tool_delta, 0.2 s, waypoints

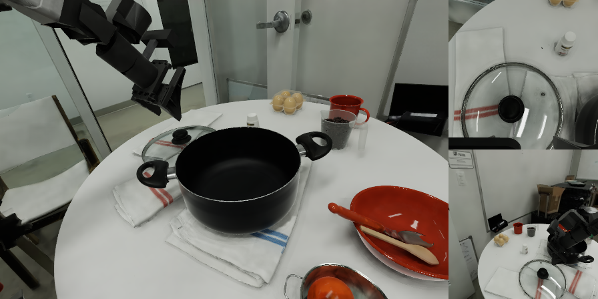R -169 211 510, 37 78 50, 80 0 -60, 74. Camera 356, -6 54 84, 99 11 0

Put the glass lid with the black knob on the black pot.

R491481505504502494500
